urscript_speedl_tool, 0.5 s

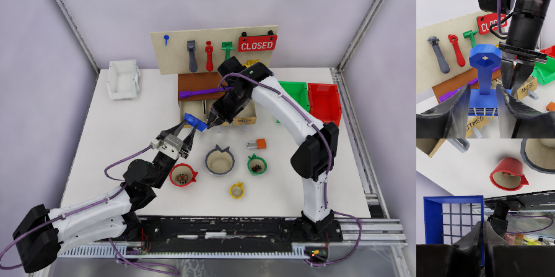R -14 735 462, -46 89 0, 67 34 -66, 3. L -73 658 412, 52 -32 79, 85 19 -49, 30. Camera 957, -2 87 49, 100 3 0

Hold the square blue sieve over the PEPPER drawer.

speedl(in_tool([0.092, 0.008, -0.032, 0.01, 0.06, -0.10]), a=5) # right
rq_move(255) # right
speedl(in_tool([0.004, 0.007, -0.011, -0.12, 0.04, 0.06]), a=5) # left
rq_move(164) # left
